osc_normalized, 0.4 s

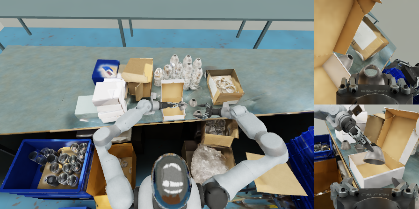R 577 -263 136, 38 81 -44, 91 -42 3, 90. L 636 -160 140, 20 -93 -30, -62 -36 69, 57. Camera -90 46 1227, 56 -2 -83, -5 -100 -1

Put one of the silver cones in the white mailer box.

[0.068, -0.154, -0.093, -0.321, 0.114, 0.141, -0.55, 0.142, 0.054, -0.042, 0.348, -0.279, -0.104, -0.03]
